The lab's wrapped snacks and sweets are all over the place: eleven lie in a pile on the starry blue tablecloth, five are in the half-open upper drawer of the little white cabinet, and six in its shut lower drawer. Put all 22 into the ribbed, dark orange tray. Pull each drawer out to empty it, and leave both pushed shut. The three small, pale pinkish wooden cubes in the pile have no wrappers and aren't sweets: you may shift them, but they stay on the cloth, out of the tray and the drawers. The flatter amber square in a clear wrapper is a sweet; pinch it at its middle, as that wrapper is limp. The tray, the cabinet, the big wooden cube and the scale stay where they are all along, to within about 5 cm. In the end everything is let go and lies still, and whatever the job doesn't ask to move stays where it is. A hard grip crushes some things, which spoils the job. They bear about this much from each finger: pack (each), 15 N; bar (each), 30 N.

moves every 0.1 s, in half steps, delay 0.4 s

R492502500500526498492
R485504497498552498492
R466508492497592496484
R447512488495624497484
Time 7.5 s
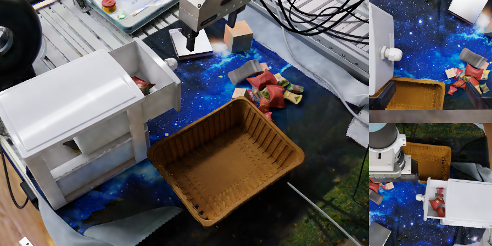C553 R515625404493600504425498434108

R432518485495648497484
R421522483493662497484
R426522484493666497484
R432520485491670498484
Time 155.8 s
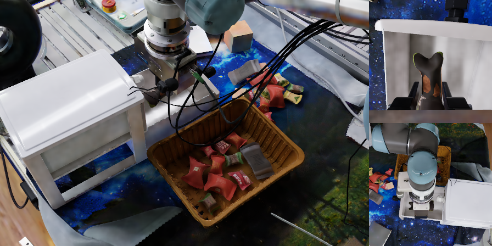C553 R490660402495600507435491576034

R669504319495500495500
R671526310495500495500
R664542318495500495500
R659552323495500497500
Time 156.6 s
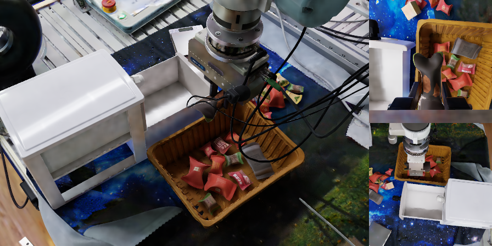C553 R522642372499600503436497576034

R510652488
R498614502
R497570505
R496538503
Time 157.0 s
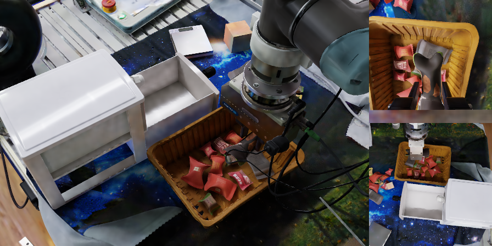C553 R536656357500600501435499576034

R498520502
R500510500
R500506500500500500514
R500502500500500500512
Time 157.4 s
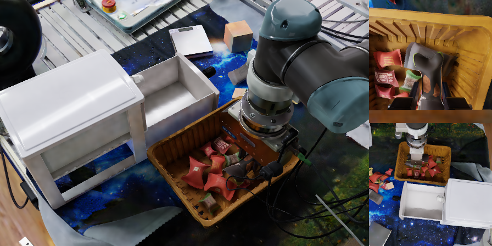C553 R536670357500600501435499576034

R500502500500500500509
hold
hold
hold
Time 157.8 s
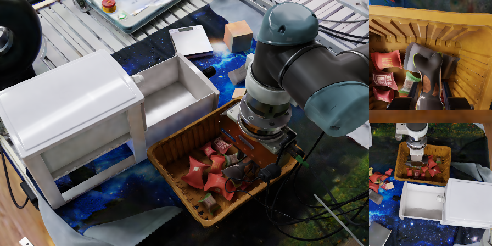C553 R536673357500600501435499576041

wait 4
R500462500498500500500
R500426500496502503500
R498382511491502508500
R494352523487504517500
R489362569479506527495
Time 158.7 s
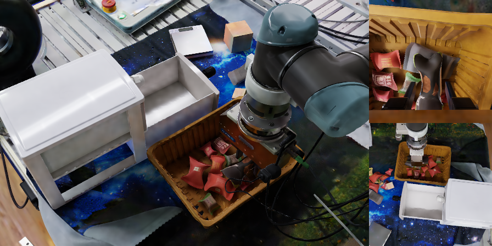C553 R536673357500600501435500576045

R483380613470506536495
R476422670466508543490
R472458715464508548490
R470482736465508550490
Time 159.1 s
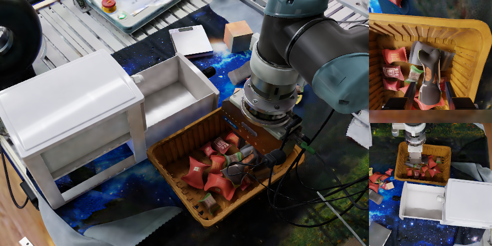C553 R536662358498600497436500577045

R472496744465510550490
R473502739466508547490
R476504733468508545490
R478510712473508540490
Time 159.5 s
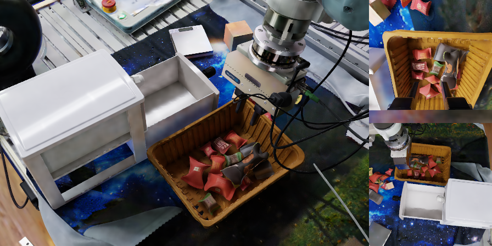C553 R533651375481597484438501579033

R480518691478506533490
R481536634485506525491
R483552583489504518493
R476566525492502512495
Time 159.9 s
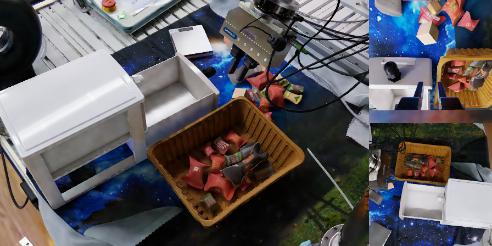C553 R529650403462588471441501580019

R471574485495502507495
R473558477
R479542476
R484522483
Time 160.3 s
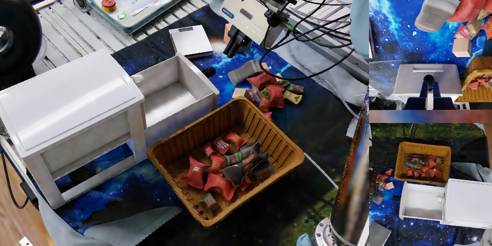C553 R526654421452581466442500582005

R492510491
R495502495
hold
hold
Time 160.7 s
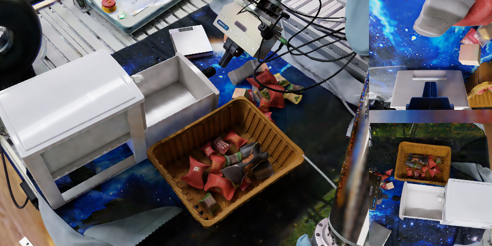C553 R524661419450579465443500582000

hold
R482498489
R463498477
R441498460
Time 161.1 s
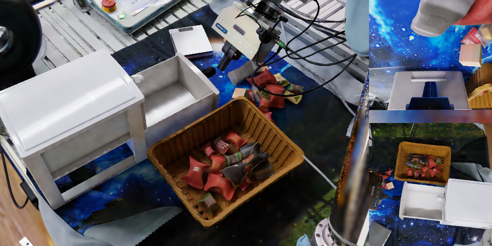C553 R523662418450579465443500582000

R423500448
R397500428
R375500412
R361500403
R354500396
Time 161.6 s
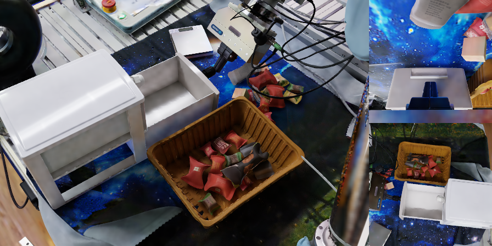C553 R519662416450579465443500582000

R356500397
R361500401
R379500413
R396500424
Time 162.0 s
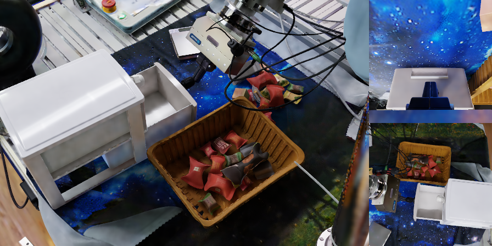C553 R507662408450579465443500582000

R427500447
R452500464
R474500481
R486502490
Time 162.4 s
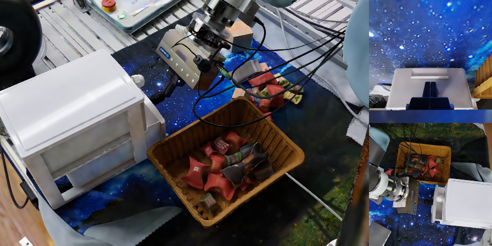C553 R488662395450579465443500582000

R493502495
R498502498
hold
hold
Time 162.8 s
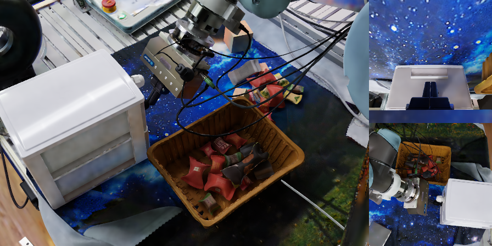C553 R481662390450579465443500582000

hold
hold
R528482519502502498500
R554462536503504495500
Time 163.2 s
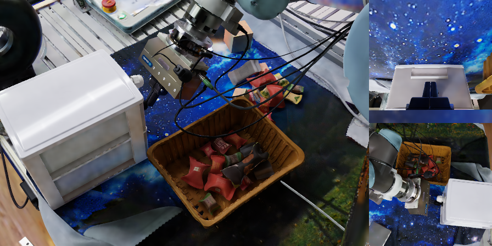C553 R481662389450579465443500582000

R603458572511516484540
R644458603517528472540
R679480626526544454540
R703502642531556441530
R712512647531564431517
R713518644529568427508
R706518639523564430500
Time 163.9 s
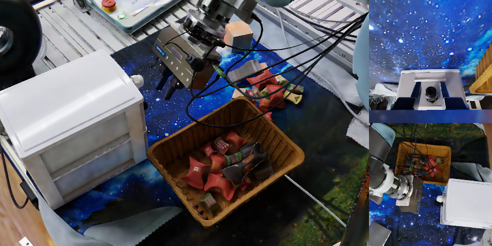C553 R491659396453583470448501585035

R699516633518560435500
R660516610512548447500
R624520584508540456500
R580520554505526471500
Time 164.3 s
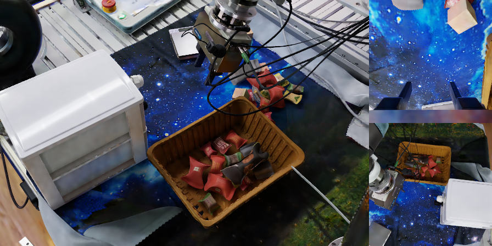C553 R515660412472596490470501595058

R545520530502516481500
R521514516500508490500
R510510508501504496500
R503504506
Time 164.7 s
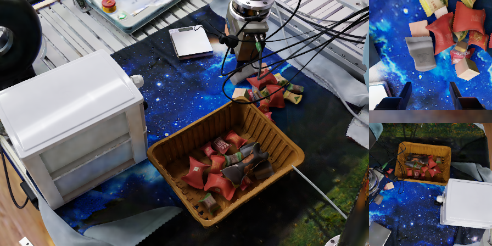C553 R535663426495600499491500600058

R503502504
hold
hold
hold
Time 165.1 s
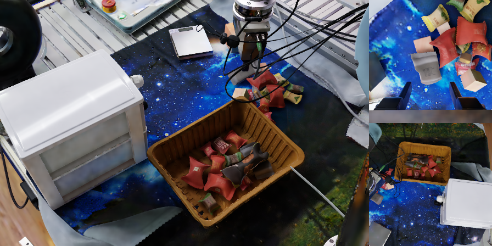C553 R539665428500600500496500600058

R502532502
R502564502
R500584502
R500596502
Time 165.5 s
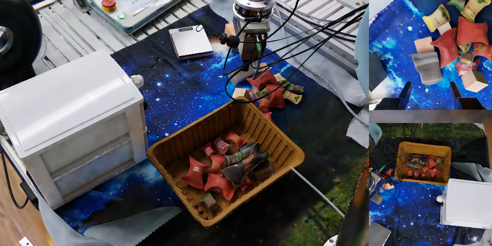C553 R539665429500600500496500600058

R500574500
R500552500
R500530500
R500514500
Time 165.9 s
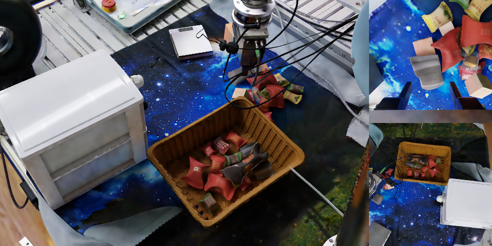C553 R539671429500600501497499600058

R500508500
hold
R500502500498500500494
R500500500500500500494
